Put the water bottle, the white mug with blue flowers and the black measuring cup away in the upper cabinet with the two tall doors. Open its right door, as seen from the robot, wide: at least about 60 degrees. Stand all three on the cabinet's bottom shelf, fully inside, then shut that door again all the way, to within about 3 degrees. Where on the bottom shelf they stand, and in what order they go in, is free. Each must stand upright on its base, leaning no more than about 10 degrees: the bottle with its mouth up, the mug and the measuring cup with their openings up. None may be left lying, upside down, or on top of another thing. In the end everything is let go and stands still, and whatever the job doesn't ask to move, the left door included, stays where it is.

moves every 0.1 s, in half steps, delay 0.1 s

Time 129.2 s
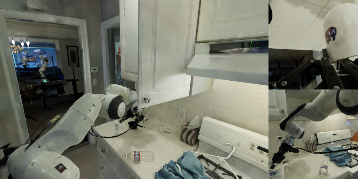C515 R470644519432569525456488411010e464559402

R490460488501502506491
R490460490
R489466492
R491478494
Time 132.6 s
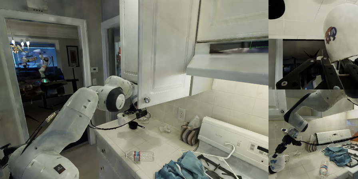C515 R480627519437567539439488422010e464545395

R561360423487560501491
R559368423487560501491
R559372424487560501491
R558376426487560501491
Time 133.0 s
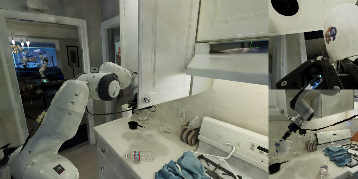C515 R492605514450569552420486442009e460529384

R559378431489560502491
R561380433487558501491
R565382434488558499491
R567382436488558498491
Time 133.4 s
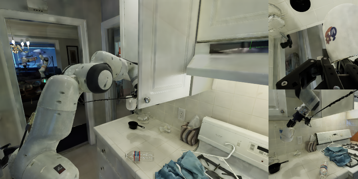C515 R504585508466571562407484468009e455519374

R568382439488558498491
R568382441490558498491
R570382441490558498491
R573382444490558498491
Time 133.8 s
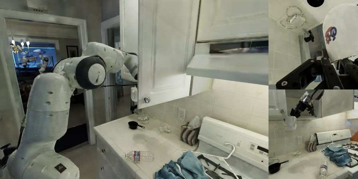C515 R516566503485573566401485495009e451513367

R576380449492560498491
R578380457492560498491
R579382463494560499491
R578394471496558497491
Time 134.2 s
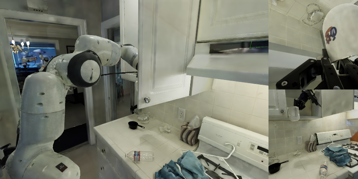C515 R527548497505576565404486524009e449511362

R576406477496558497491
R573424485497558495491
R573438493497558495491
R571458505499558494491
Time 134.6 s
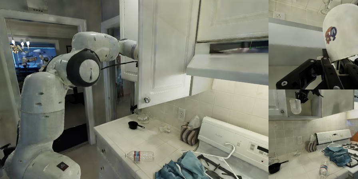C515 R537533493525575561414488550009e449511362

R570472515500558492491
R569488523502558490491
R567496530504558489491
R567498532505558487491
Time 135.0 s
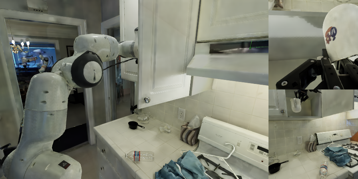C515 R546529495542574552430490571009e450514368

R566498534507556485491
R565498532505554485491
R561498529505550485491
R555502522503544486491
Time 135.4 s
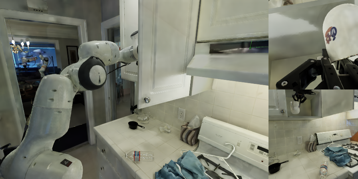C515 R553531500557571541450490586009e451520377

R547504518503536486491
R537500510501528488491
R530500502500520490491
R523500497498514491491
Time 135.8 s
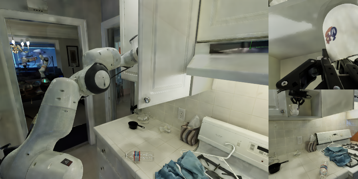C515 R558534504565568534463489592009e453526385

R520502492497510493491
R517502489497510493491
R517504489499508496491
R517506489499508496491
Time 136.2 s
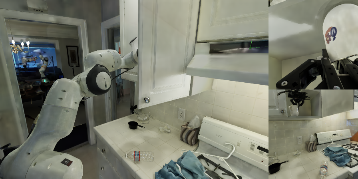C515 R559536504566568532465490593009e454528387

R515504489499506496491
R514504491499506494491
R514504491497506493491
R514504491497506493491
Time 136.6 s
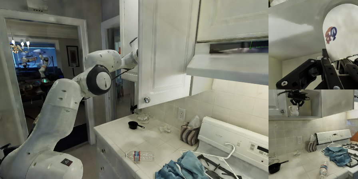C515 R559536504567567532466489593009e454528387

R512504490497504495491
R515504489499504496491
R512504490
R510504492
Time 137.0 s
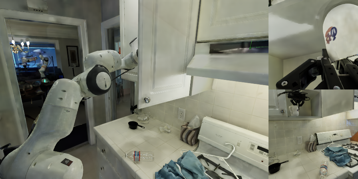C515 R560536504568567531467490594009e454529387

R503506495
R499506496
R496506497
R496506497
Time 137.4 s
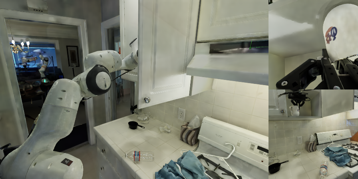C515 R561536504569565530468491594009e454529387

R496506497
R496506497498500502519
R496506497498500502519
R496506497500500502519
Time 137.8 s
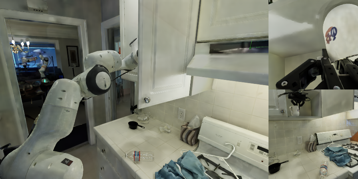C515 R561536503569566530468491594014e454529387

R496498499500500502509
R496490499
R496488499
R496490499
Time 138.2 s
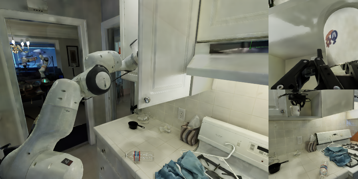C515 R561538503569566529468491594028e453529387

R496492499
R498496502
hold
hold
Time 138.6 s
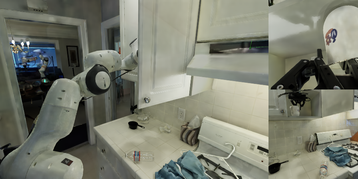C515 R561536503569566530468491594028e453528387

hold
R494486499
R489472496
R473452490
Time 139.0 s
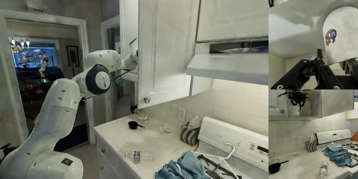C515 R560536503569566529468491594028e453528386

R461438484
R437446479502496500500
R422458473504494501500
R432482473
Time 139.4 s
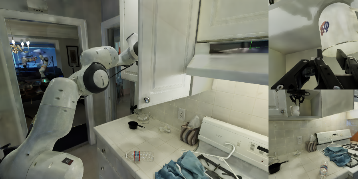C515 R554528502569566531467490594028e451525384

R427506468504496503500
R423520466505494503500
R421528465507492504500
R414538463509492504500
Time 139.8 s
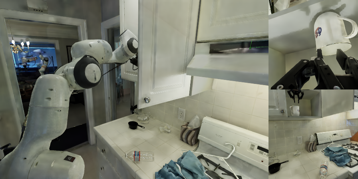C515 R543525499568566533466489593028e444517376

R410544463509492504500
R408550462511492504500
R409560465511492504500
R413568467514494503500
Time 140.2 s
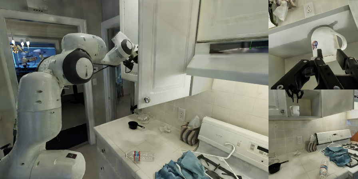C515 R531529496567565536464486592028e440510365

R418570471514496503500
R423578478514498501500
R428582483514502501500
R435582486514504501500
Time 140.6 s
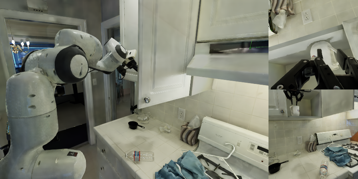C515 R519537494568563538465482592028e438507356

R444588492515506499500
R453592498515506499500
R459596502513508497500
R473572501511506498500
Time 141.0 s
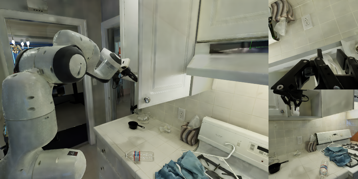C515 R511549493571559538469478592028e437506353

R478572508511506498510
R482578517511506498510
R483592523511508498508
R487582524509506498500
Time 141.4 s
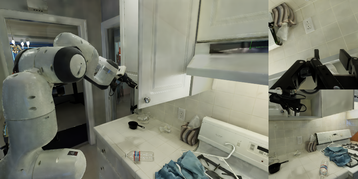C515 R507559493574557537473475593038e436506354

R488586530507506497500
R487586532509506498500
R486594536509506498500
R490580530507504497500
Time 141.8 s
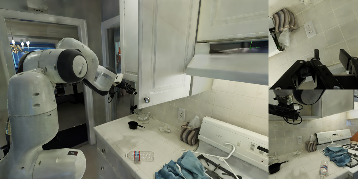C515 R504570496576554535477472593038e435508360

R491582533504504499500
R492584537504504499500
R491590541507504497500
R496572540507502497500
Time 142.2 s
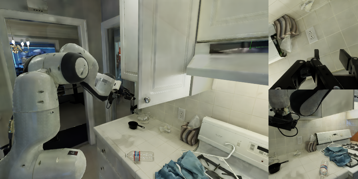C515 R501582499578553533480471594038e433510367

R496576546
R498580551504502499500
R496588556
R498574551
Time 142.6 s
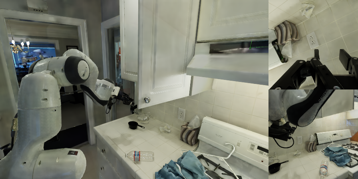C515 R499593502579552532482470594038e432514374

R499578553502500500500
R499582553
R498592557501498504500
R502580549
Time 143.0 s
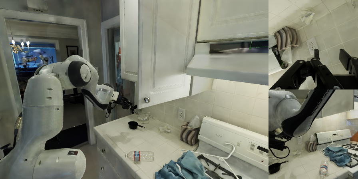C515 R498604507580552531483471594038e430519382

R504586550498498508500
R505590552498500512500
R505598554497500514500
R506582550498498512500
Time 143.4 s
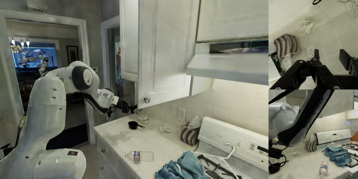C515 R496615512579554529484471594038e430525389

R506588550493494513500
R505592552491494514500
R507600555488492518500
R508584549491494514500
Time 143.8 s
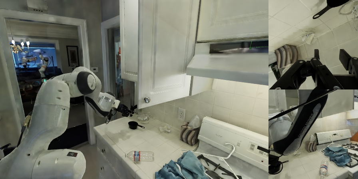C515 R496626516576559528486473595038e431532395

R508584551491492514500
R508580549491492514500
R506578548491492514500
R507572544493494513500
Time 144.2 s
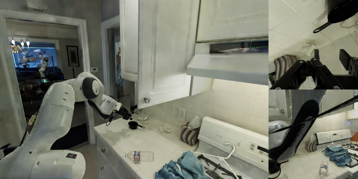C515 R495636520572565526486477596038e434539400

R508562540494494511500
R507554536496494509500
R508548532496494509500
R506542528496494507500
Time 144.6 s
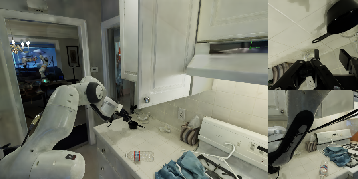C515 R495643524569569524486479597038e436545404

R507538526496494507500
R507536524496496507500
R506536522496496507500
R506536520497496505500
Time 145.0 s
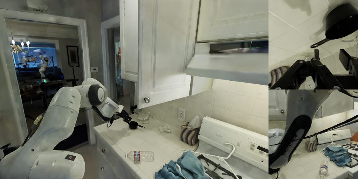C515 R495646526567570524486480597038e437548405

R507532516497496505500
R507526514
R508522512
R508518512
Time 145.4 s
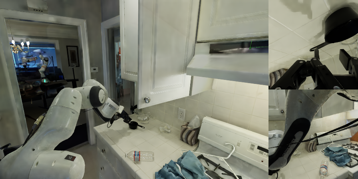C515 R495648527566571524486481597038e438550406

R508518510
R506518509
R507518508
R505514507
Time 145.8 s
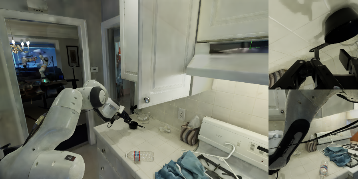C515 R496649527565572523486482597038e439551406

R501508506
R499502506
R498498502
R498496500
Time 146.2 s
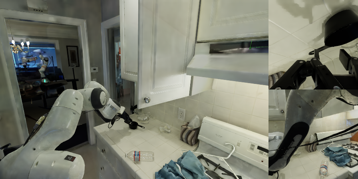C515 R496651528565573524485482597038e439553407

R498496498
R498498498
R499498496
R499498496
R499498496
R499498496
R499498496
R499498496
R499498496
R499498496
R499498496
R499498496
R499498496
R504506499
R508514502
R515532505
R525548509
R532564515
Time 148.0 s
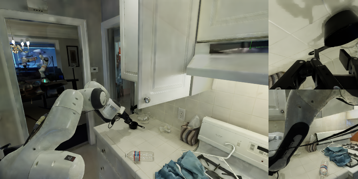C515 R497652528564573524485482597038e439554407

R538576524
R540576533
R539574537
R535562538
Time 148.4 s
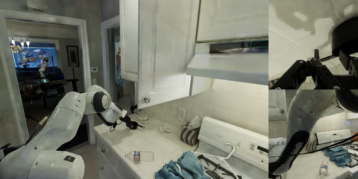C515 R500661527564573523486483597038e441559409

R529550537
R522534533
R514522530
R511514525502498498462
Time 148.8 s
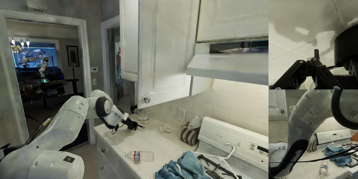C515 R503667529564573523486482597038e443566411

R510510522502498498462
R508508518502498498465
R509510516502500498474
R509510514502500498483
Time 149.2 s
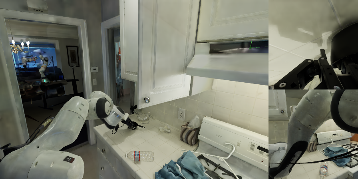C515 R504667530564573523485482597012e443568411

R507506514502500498492
R503508507500500498493
R502508502500500500493
R500508500
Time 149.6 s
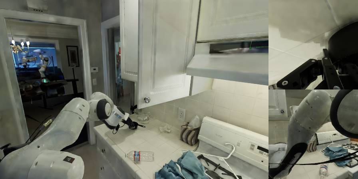C515 R505667532565572524485481597007e444570412

R498508498
R498508498
R499508496
R499492496
R497476495
R497450495
R497424495
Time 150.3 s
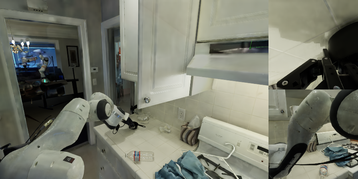C515 R505667533565572525485481597007e444570412

R495410493
R496404489
R494426482
R491452476
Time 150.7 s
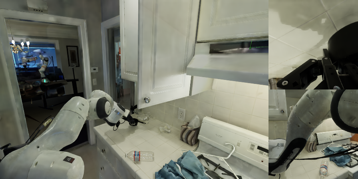C515 R505659535565571527483479596007e444567411

R488472471494502501493
R488482471494502501493
R487482473496504501493
R489478475
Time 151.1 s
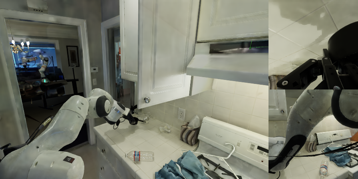C515 R505656535565572526483480597007e444565410

R492482478
R496492481
R499502484
R502510490
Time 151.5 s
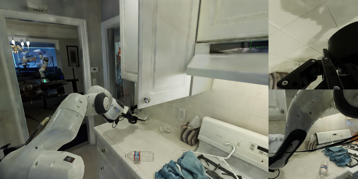C515 R504652533565572524485481597007e443561409

R505510497
R504506503
R505500507
R504498509
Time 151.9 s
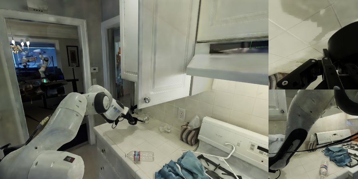C515 R504654531565573523486482597007e442560409

R504498509
R502498509
R502500509
R502500509
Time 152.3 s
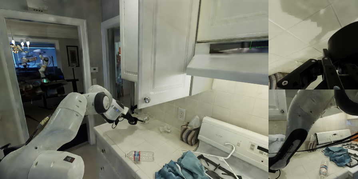C515 R504654531565572523486482597007e442560409

R502500509
R502500509
R502502509
R503502507
R501504504
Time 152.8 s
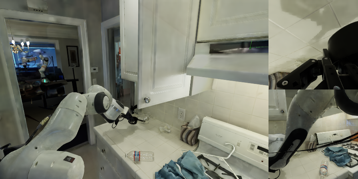C515 R504653531565572524485481597007e443560409

R501506504
R502506502
R502504502
hold
hold
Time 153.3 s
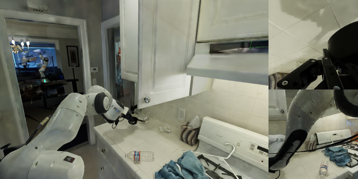C515 R504654532565572524485481597007e443560409

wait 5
R501482484
R503466468498500498493
R505434438499500496493
R503406407499502494493
